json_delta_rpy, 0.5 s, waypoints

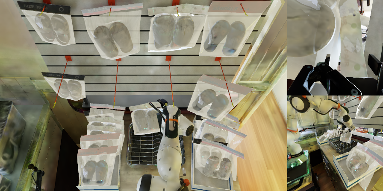R 802 -86 290, 77 46 -43, 38 21 90, 71. Camera -16 2 1504, 59 2 -80, 3 -100 0

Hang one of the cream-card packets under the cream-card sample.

{"arm": {"position": {"x": -0.8, "y": 0.4, "z": 0.0}, "rotation": {"roll": 0.1, "pitch": -0.2, "yaw": 0.4}, "grip": 0.11}}
